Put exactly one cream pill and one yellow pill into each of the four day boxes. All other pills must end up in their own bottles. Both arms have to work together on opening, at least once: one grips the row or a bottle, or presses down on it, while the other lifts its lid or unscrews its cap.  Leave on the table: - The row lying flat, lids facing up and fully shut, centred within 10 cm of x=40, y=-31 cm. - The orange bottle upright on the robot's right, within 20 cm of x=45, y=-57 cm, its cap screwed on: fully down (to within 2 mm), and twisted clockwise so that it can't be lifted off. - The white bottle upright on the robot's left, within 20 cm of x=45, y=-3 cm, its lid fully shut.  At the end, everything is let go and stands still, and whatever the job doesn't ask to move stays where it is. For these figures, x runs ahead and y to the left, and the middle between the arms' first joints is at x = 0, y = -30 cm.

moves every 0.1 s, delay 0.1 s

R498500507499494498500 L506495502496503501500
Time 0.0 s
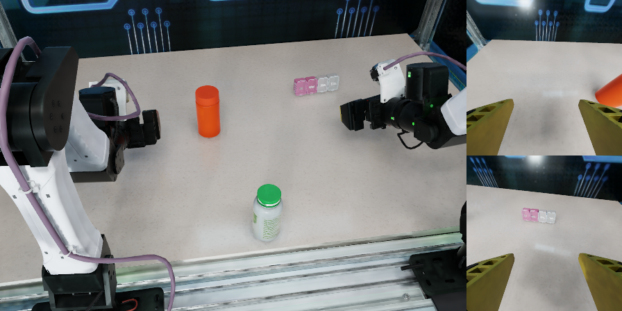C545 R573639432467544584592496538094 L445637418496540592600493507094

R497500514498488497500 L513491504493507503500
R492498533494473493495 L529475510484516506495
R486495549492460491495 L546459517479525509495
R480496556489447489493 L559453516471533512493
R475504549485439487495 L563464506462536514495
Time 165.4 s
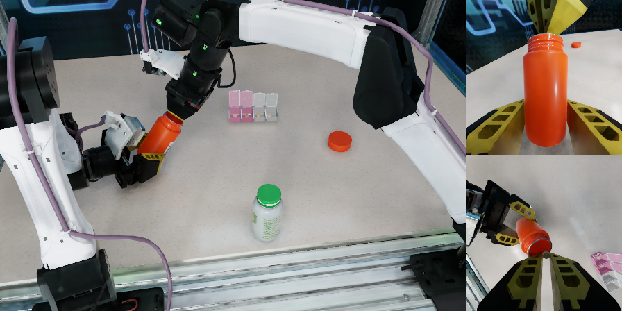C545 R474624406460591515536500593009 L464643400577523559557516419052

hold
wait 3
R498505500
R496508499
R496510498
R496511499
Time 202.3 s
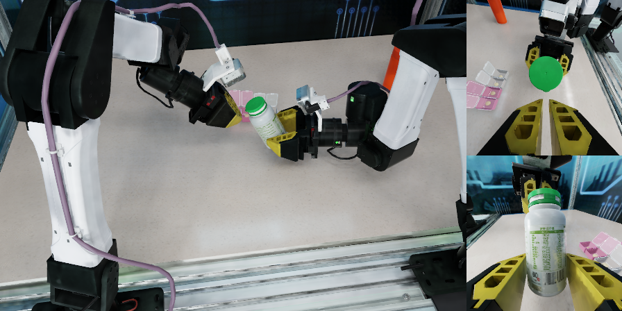C545 R517638407401510510510498600050 L505628403581559502511488401009

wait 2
L502499500
L504498501
L508495501
L512492502501499500500
L512492503
L512492503
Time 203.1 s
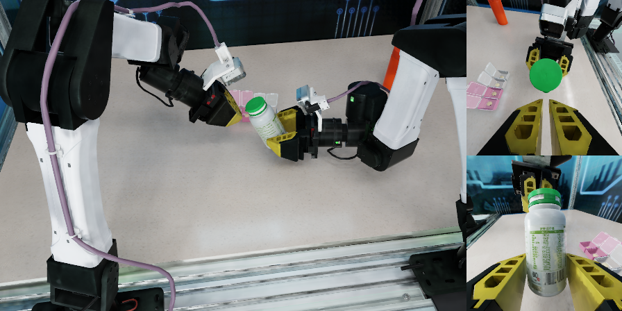C545 R517638407401510510510498600050 L506627403581558503511489401009

L508493503
L504494503
L502491503
L500488504
L500483504
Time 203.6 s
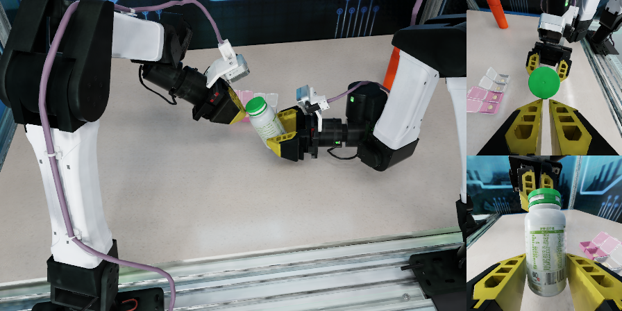C545 R517638407401510510510498600050 L507625403582558503511490401009

L500480504
L504476504
L507473504
L511472505
L515474504
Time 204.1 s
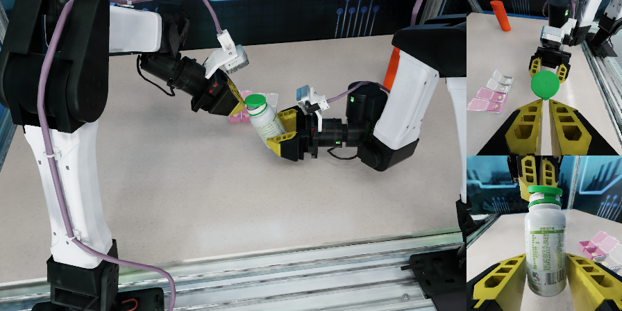C545 R517638407401510511511498599050 L507620405581558504512491401009

L520478501497500501500
L522481500496499502500
L521484500495498502500
L520488502495498503500
L514494502495497504500
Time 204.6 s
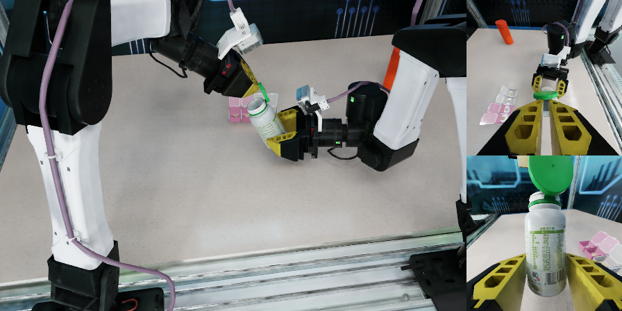C545 R517638407401510511511498599050 L513612406583556505510494401009

L509499503495497504500
L500506502495497504500
L494509501495497504500
L479513499495497505500
L467517496495498505500
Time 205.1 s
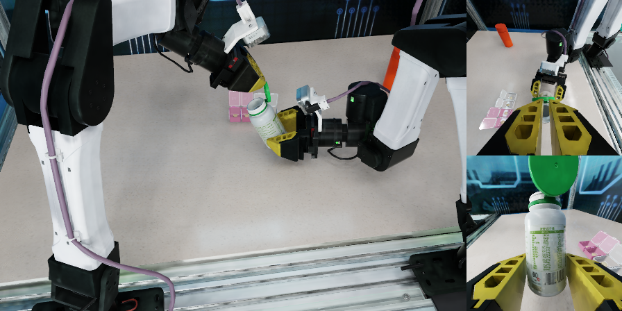C545 R517638407401510511511498599050 L515609406583556504510493401009

L462519494495498504500
L466517490495500503500
L483509488496502502500
L494504489497502501500
L500502489497502501500
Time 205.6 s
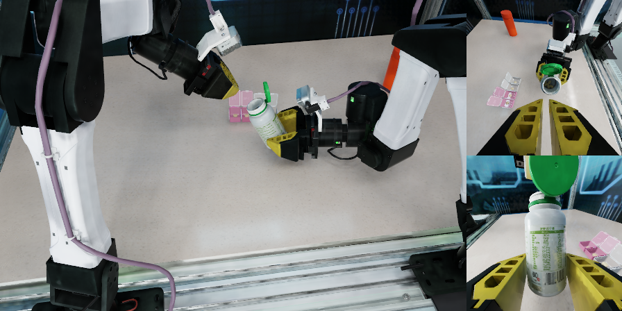C545 R517638407401510510510498599050 L503614407581558507513492401009

L501502490496501501500
L501502492496501500500
L501503492496501501500
L501503493496501501500
L501502495497501500500
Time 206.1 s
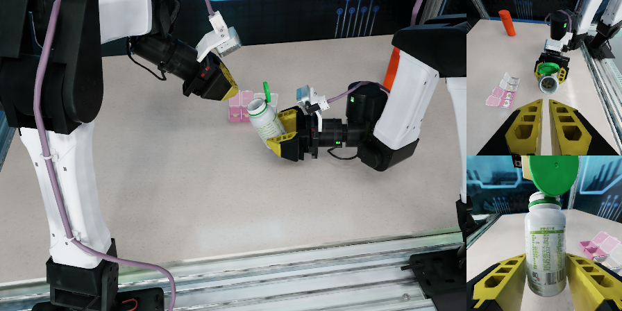C545 R517638407401510510510498599050 L503614405581558505513492401009

L500501497
L500501499
hold
hold
hold
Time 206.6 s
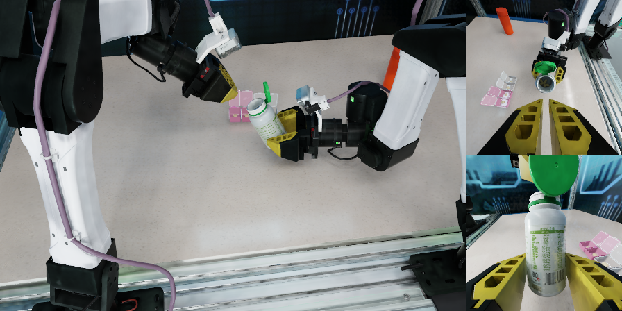C545 R517638407401510510510498599050 L503614404581559504512490401009

L493505501500498502500
L486510500500496504500
L468521499500491509506
L450528502502486513506
L435535505504482518509
L430538507506481520506
R502500502501497496490 L430539510507482522508
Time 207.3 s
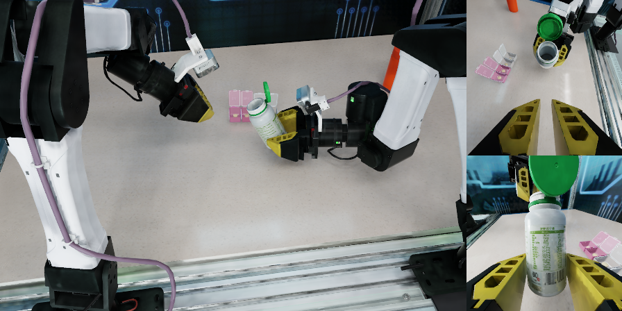C545 R517638407401510510510498599050 L489624400574566510526484405018

R504500504502495492490 L431538512508483522506
R509498509505488483490 L444529514508487519505
R513489518509482477490 L457522514508490516500
R518488519511477471490 L473511514508494512500
R524500510507473464490 L483504513508497509500
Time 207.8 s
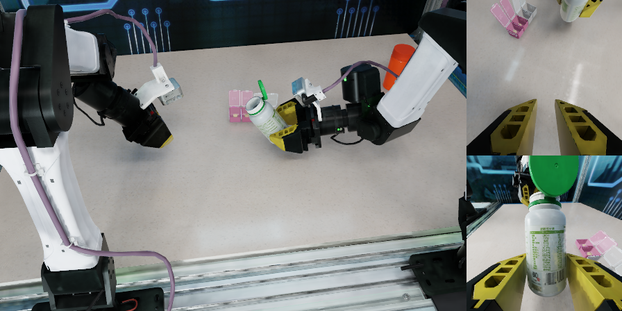C545 R519637412403524503501491600050 L469637399559578521545490411026

R530511502503470457490 L487500513507498508500
R536508501503467452490 L489499512506498507500
R541505503505464448490 L490500511506498506500
R547509502505462443490 L490499511506498505500
R545516495505461441490 L492499510505498504500
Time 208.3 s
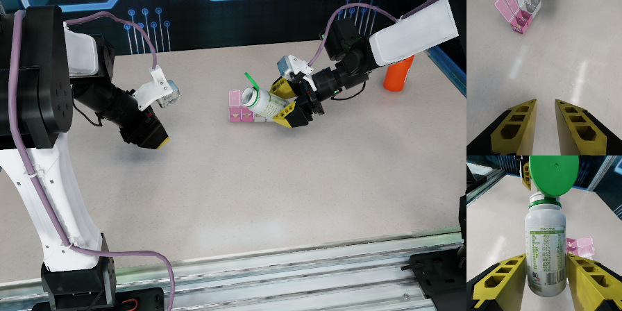C545 R519634422415552491478481596050 L468638401556580524546495411026

R541517490505460441490 L494500506503498503500
R527517484508460446490 L497501503
R512519476509462452490
R501522471508466458490
R498522477509472463490
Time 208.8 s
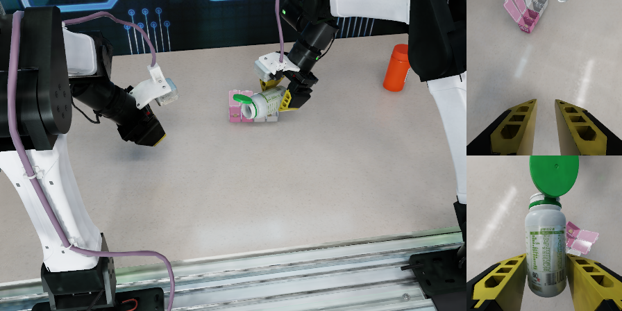C545 R519637429458589484437484576050 L466638403552581528547500412026

R498514487512480467490
R499507492515485470490
R501497489517491472490
R502492488519496474490
R509491489518500476490
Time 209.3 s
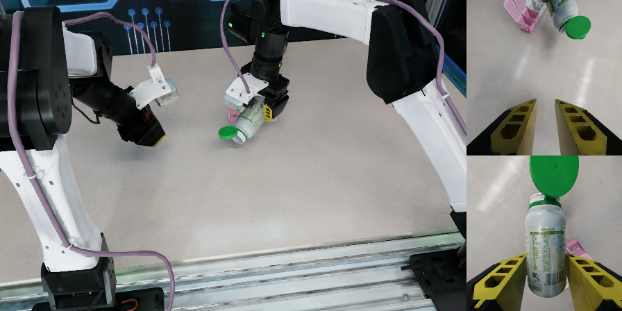C545 R510640424490599498417493556050 L466638403552581528547500412026

R515489493517503478490
R524487498515504482490
R531485500514504484490
R532482500514503486490
R526473503516502490490
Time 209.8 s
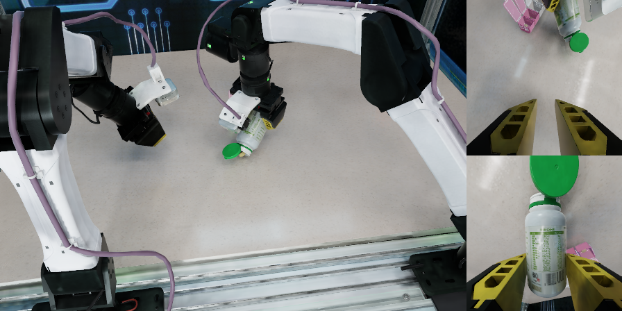C545 R513643420512599512416504555050 L466638403552581528547500412026

R520469503518501492490
R520471502517501492490
R521474502517501492490
R521475502517501492490
R522474502517501492490
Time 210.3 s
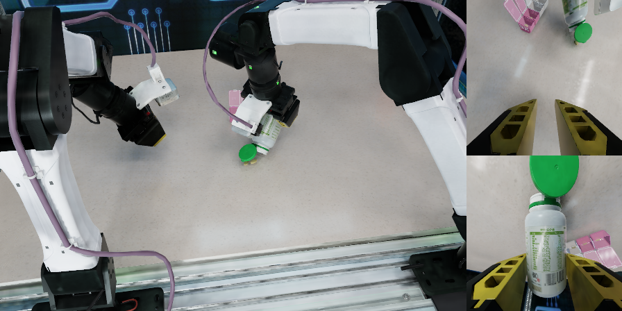C545 R520640420522594525417505555050 L466638403552581528548500412026

R521473502517501492490
R522474500517501492490
R523475498517501492490
R525475495517501493490
R525475494516501493490
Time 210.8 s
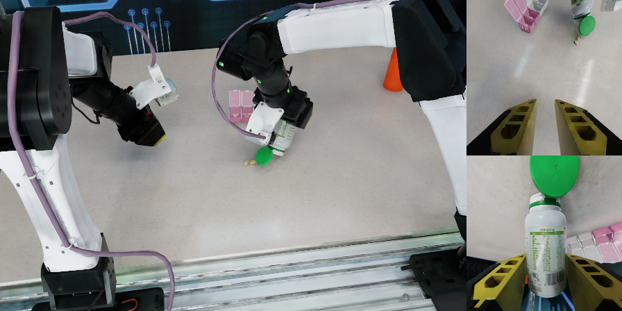C545 R528638418531588537417506556050 L466638403552581528548500412026

R520474492516501494490
R515475490516501494490
R508477485515501494490
R503478482515501494490
R500478481514501494490
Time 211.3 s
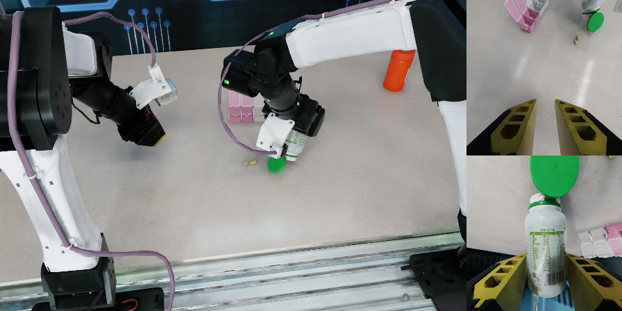C545 R532637412536581547417505556050 L466638403552581528548500412026

R501479481513501493490
R500480484512502492490
R498481487510502491490
R493483490509502491490
R489487493509502490490
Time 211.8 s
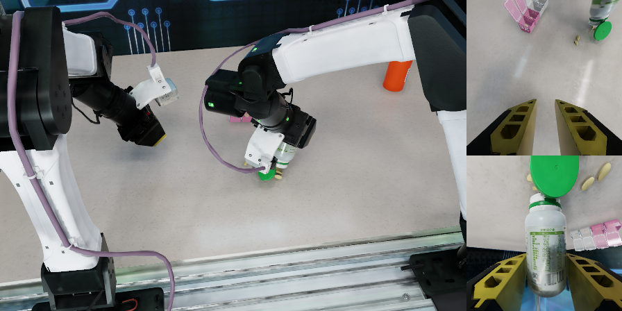C545 R527634405536576554417500556050 L466638403552581528548500412026

R493490493508501489490
R498490494507501489490
R505487497506501490490
R508484500505500491490
R511478502503500492490
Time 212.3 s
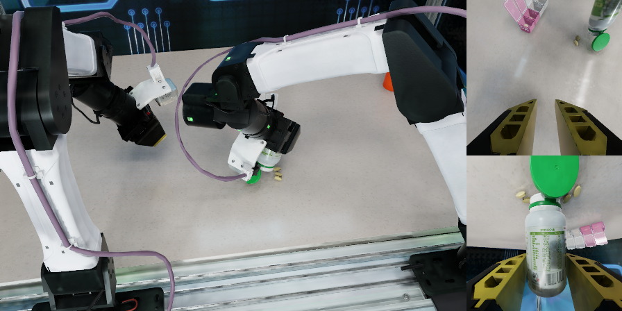C545 R520633402538573557418498558050 L466638403552581528548500412026

R512472503501500493490
R521472508496502499490
R531475512490505505490
R548484517482510513490
R556489522478513521490
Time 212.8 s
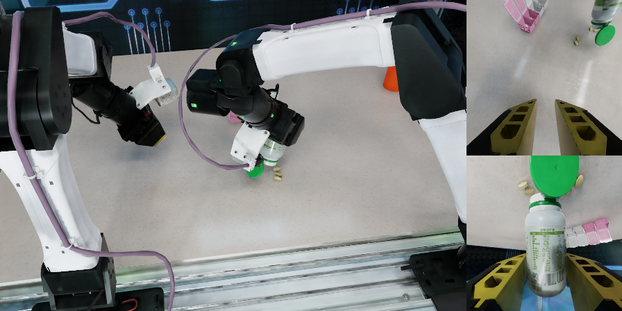C545 R524630405538577551421499561050 L466638403552580528548500412026

R556497521475514526490
R549504519474512529490
R541508515473510530490
R536509513473509531490
R525504507479505526490
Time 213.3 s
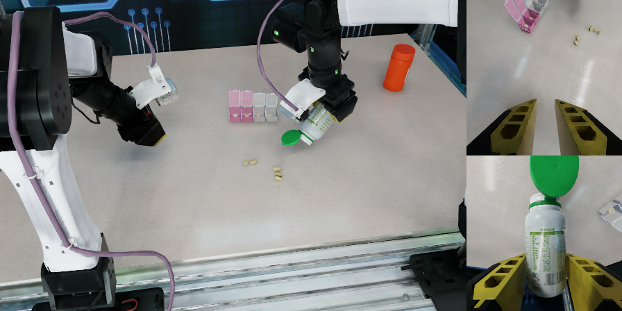C545 R549632417519597515440499580050 L466638403552580528548500412026

R515500501484502521490
R503497493490498513490
R496496490493497508490
R497496491496497504490
R499496492497498502490
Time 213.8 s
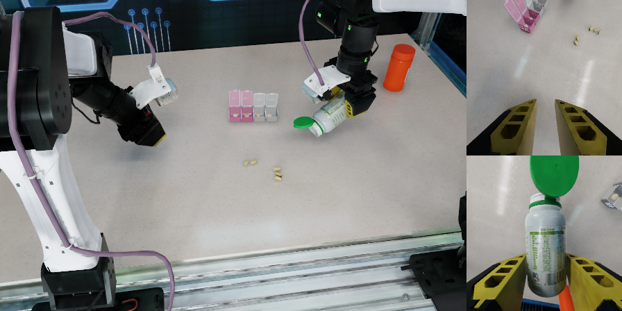C545 R555634421499600500445499584050 L466638403552580528548500412026

R500496492497498501490
R501496493
R502496493
R503496494
R503496494
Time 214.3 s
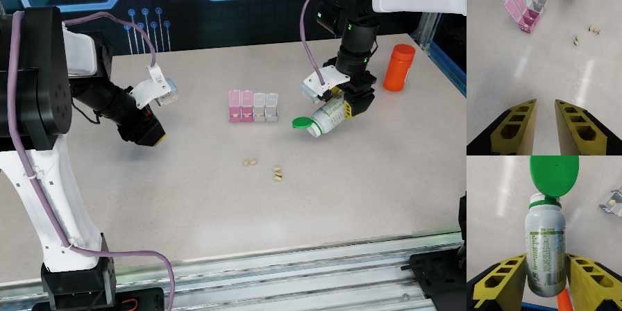C545 R554634420497600498443499582050 L466638403552580528548500412026

R503496496
R502496498
R501496499
R500496501
R500497501
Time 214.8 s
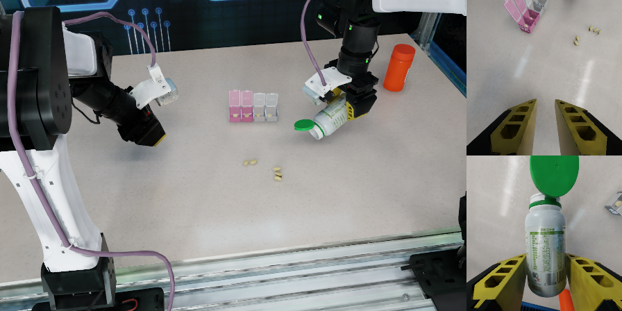C545 R555634419498600496443502582050 L466638403552580528548500412026

R500497502
R500498502
hold
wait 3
R503502501501503505490 L509499498499497501500
R507503500501506511490 L519498495497493502500
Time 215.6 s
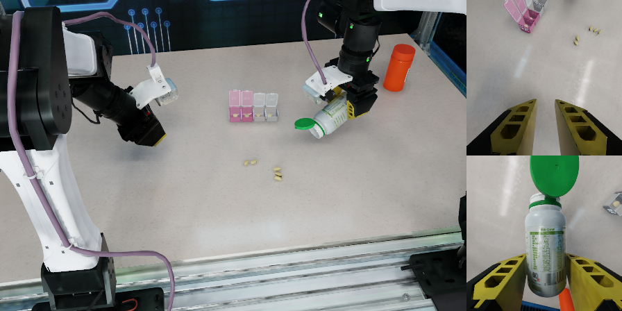C545 R555633419498600497443501582050 L466638403552580528548500412026

R516508499500513525490 L541496489494482505500
R521512499500519538490 L558493489493473509500
R522515502502523548490 L567492489492464511500
R518514505504524555490 L565492494491456513500
R512511508507523559490 L559494497491451513500
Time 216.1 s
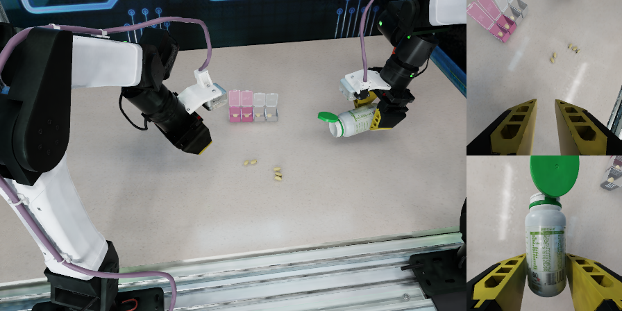C545 R568636415470595497465492593050 L487636394546585524556493418026

R512507511509523560490 L557490502493448514500
R512502511511522559490 L541493506495454513500
R514499511512521558490 L523498505496461512500
R509501508510516548490 L501502506498472510500
R505500505508511538490 L491502509500480509500
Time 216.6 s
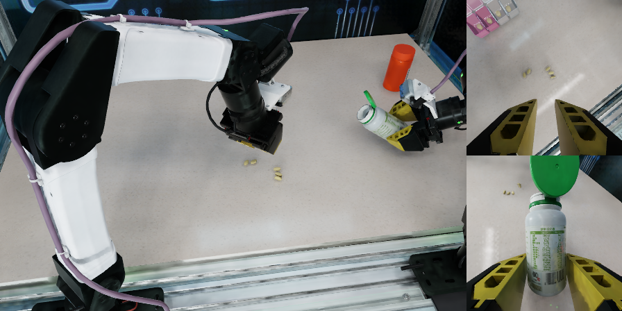C545 R582643415418551525518482597050 L515633389524593527587492451026

R499494505508505524490 L490502510502488507500
R496494504506502516490 L495501511503493506500
R496498500502501511490 L497500511504495506500
R496502497499500508490 L498500511504496506500
R496505496497500507490 L498500510504497505500
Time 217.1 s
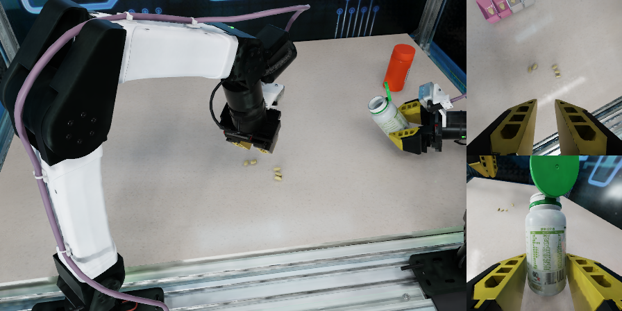C545 R584641417411530534528478593050 L512634389517595527592495462026

R497506496497500506490 L498500506503499503500
R497506496497500505490 L498500504502500502500
R498504497498500503490 L499500502
hold
hold
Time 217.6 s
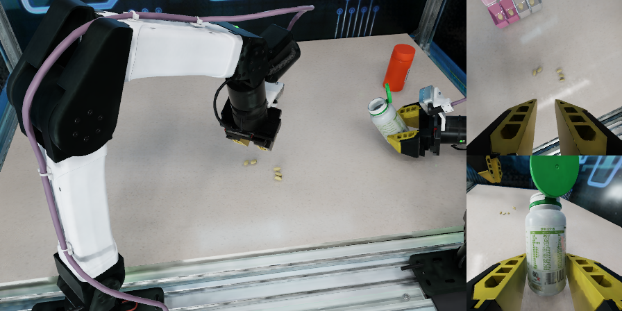C545 R583643416409526533529481594050 L512634391513594530593499464026

hold
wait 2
L501503503499505501500
L502507506497510502500
L502516513493523506500
L502524518489533508500
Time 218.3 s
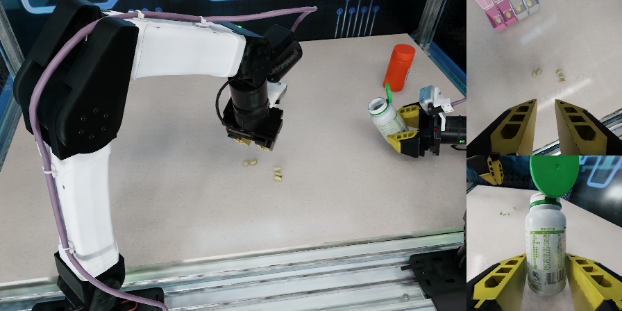C545 R583643416409526533529481594050 L513635393512595529591501459026

L499529522486541510500
L499531519484546511500
L499526510485542509500
L498522503486536506500
L496516494489524503500
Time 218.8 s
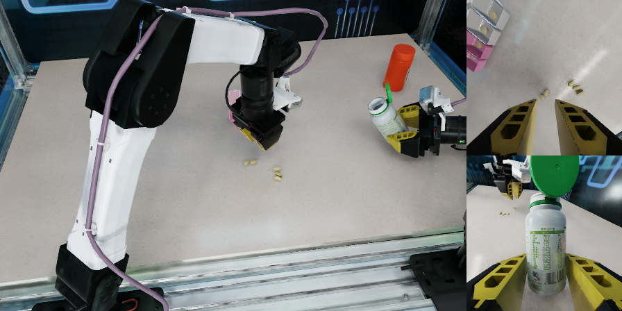C545 R583643416409526533529481594050 L514647404507599513565506424026

L495513492492514501500
L496511491494507499500
L497512492494504499500
L497515492494502499500
L497518492494502498500
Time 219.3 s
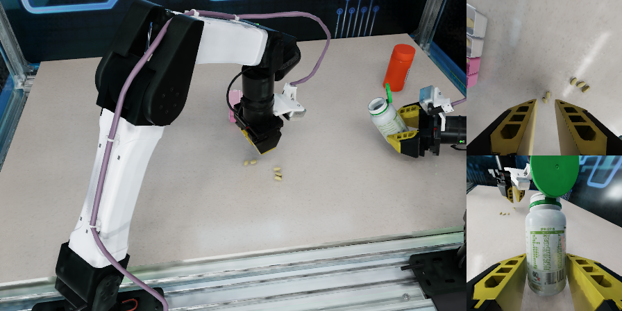C545 R583643416409526533529481594050 L514649404505599509552505415026

L497519493495501498500
L497520493495501498500
L497521494495501498500
L498522495496500498500
L498520495496500497500
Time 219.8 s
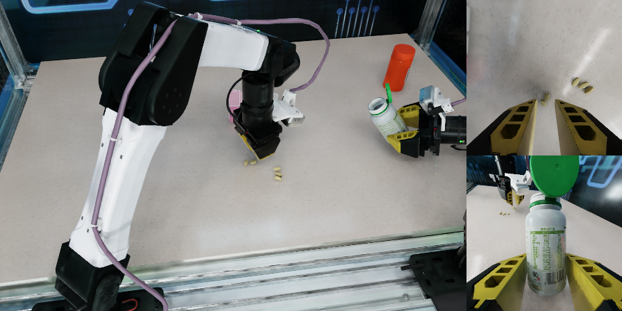C545 R583643416409526533529481594050 L513653403504600507551504414026

L498517495496500497500
L498514495496500497500
L498513495496500497500
L498512495496500497500
L497512494496500497500
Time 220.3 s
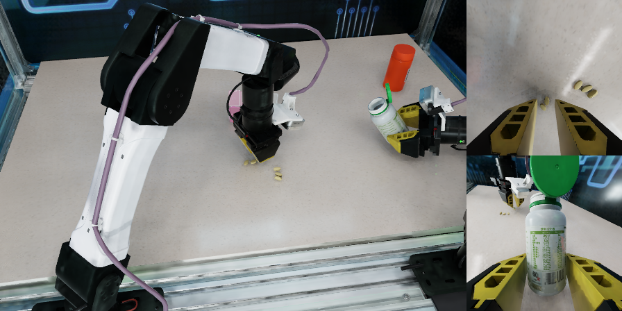C545 R583643416409526533529481594050 L513654403504600507551504414026

L497512494496500498500
L498510495496500498500
L501505498
L501502499
hold
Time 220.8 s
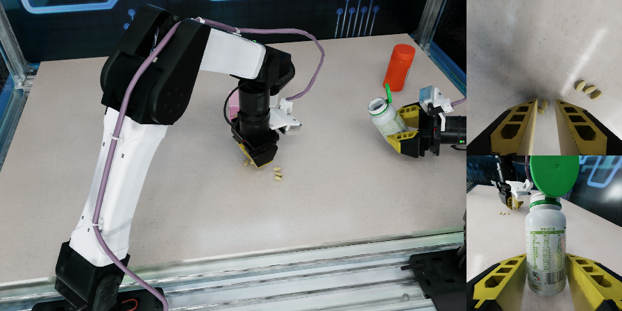C545 R583643416409526533529481594050 L513657401506600503552500414026

hold
hold
hold
L499499500500500500474
L499499500500500500475
L500500499500500501491
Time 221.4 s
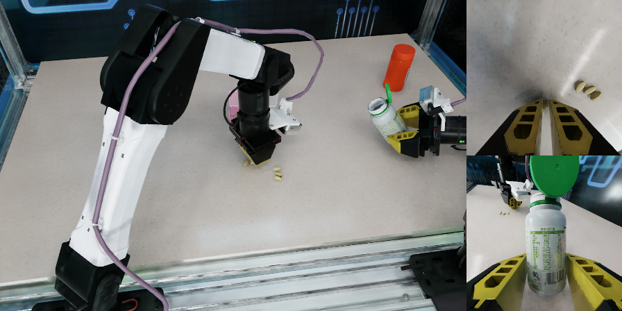C545 R583643416409526533529481594050 L513657402507600503552499414008

L500500498500500501495
L500499498500500501495
L500500498500500501495
L500494498
L500489498
L500475498
L500461499
L501455501
L502453502502499499495
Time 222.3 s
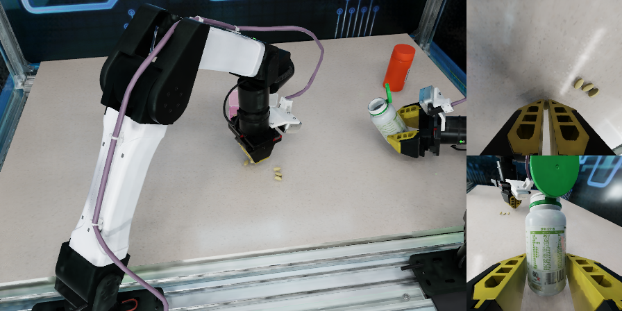C545 R583643416409526533529482594050 L513655402506600502552499414006

L505461512508490495495
L507468521512482492495
L513470539520469486495
L518473556527459482495
L522474567532452479495
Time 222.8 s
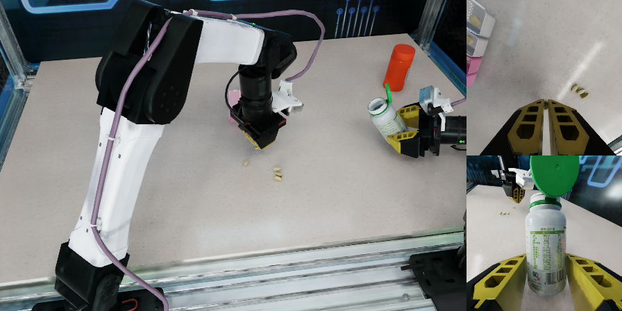C545 R583643416409526533529482594050 L515650407512599511564501423006

L524472575536449477495
L523471574536451478495
L520474571534454479495
L516485557526465484495
L512497544518476489495
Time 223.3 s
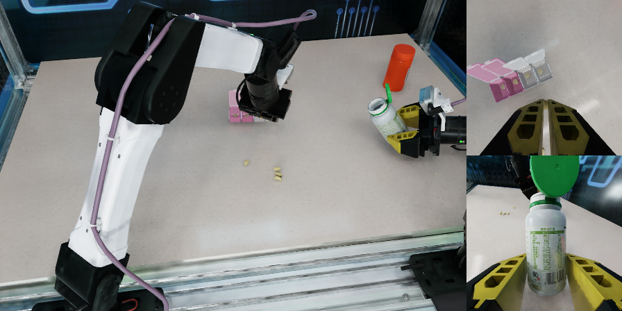C545 R583643416409526533529482594050 L521647430515586549594503466006

L508496533513484493495
L508489528512489494495
L508479525512492495495
L508476523512493495495
L507476521511494496495
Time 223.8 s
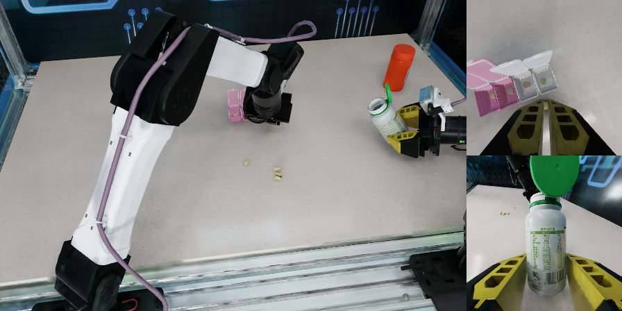C545 R583643416409526533529482594050 L522652435512583555597500477006

L507478519510494497495
L506479518509494497495
L506479518509494497495
L505482514508495497495
L503489509505497499495
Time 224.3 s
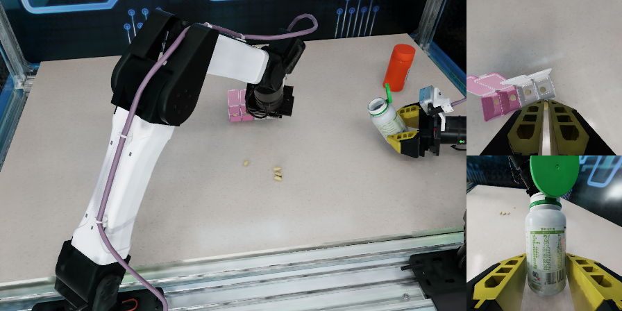C545 R583643416409526533529482594050 L523649439512579560598499481006

L501495503
L502497501
L502500499
L502501498
L502501498
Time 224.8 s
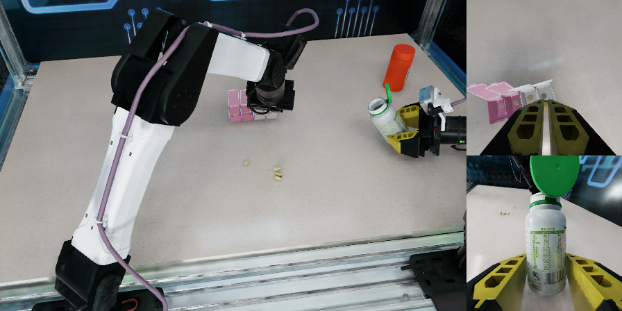C545 R583643416409526533529482594050 L523646441511577563599499483006

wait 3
L500504500
L500507501
L500508501
L500507501
L500503501500501499514
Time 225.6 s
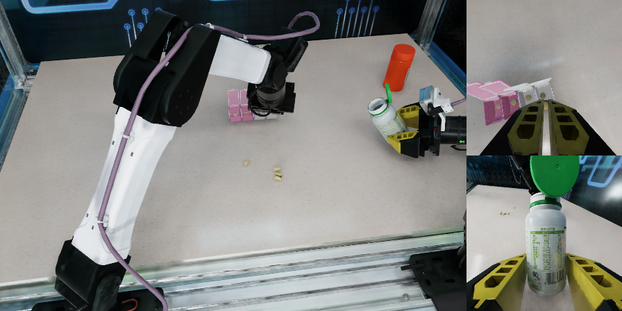C545 R583643416409526533529482594050 L523648441511578562599500483006

L500502501500501499508
L500502501500501499505
L499502500
L499503500
L499503499
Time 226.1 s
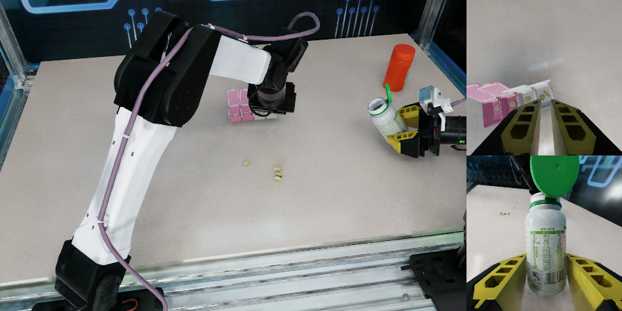C545 R583643416409526533529482594050 L524648441511577563599499483014

L499503499
L499501498
L499498497499500500500
L499489493498499501500
L498481489
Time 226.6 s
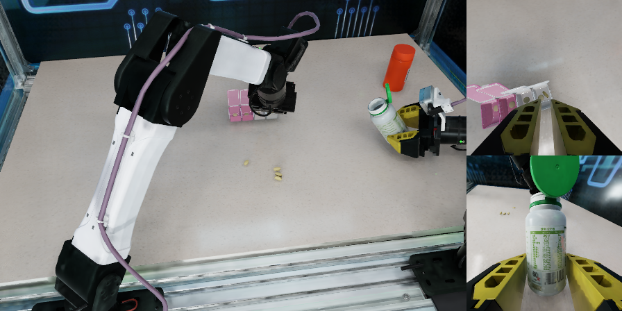C545 R583643416409526533529482594050 L524648441512577563598499483014

L491479473492505504500
L486476457487511507500
L477478438478523512508
L469486423470533516508
L463499415464539520510
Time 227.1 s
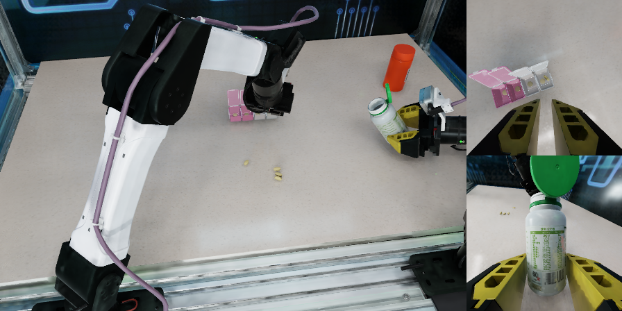C545 R583643416409526533529482594050 L522644432514584552596502472019

L457510409459541522506
L459510419464534519506
L465502432470527515500
L476495453480518509500
L482491467487511506500
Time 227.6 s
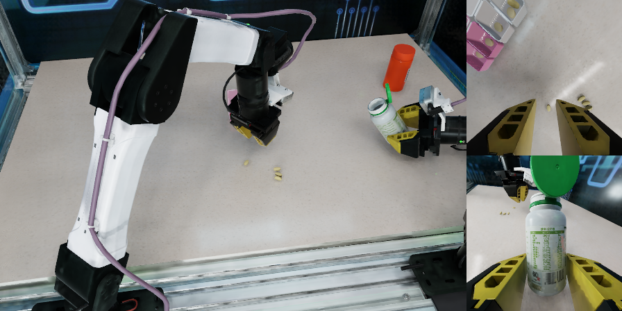C545 R583643416409526533529482594050 L513649409509598515577503436029

L487489477491506503500
L489489482493504502500
L489488484494502502500
L490488485494502502500
L490488486495501502500
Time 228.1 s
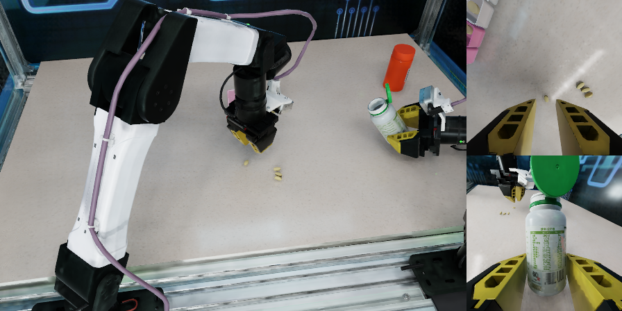C545 R583643416409526533529482594050 L511649405507599509572501431029

L493489490497500501500
L495492493
L497498496
L498502498
L499503499
